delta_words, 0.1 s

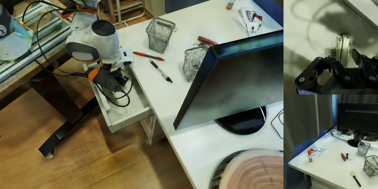R -118 744 433, 0 100 0, -87 -1 50, 48. Camera 626, 0 89 45, 100 -1 0

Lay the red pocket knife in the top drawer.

R up 26 tipaway 0 open 1
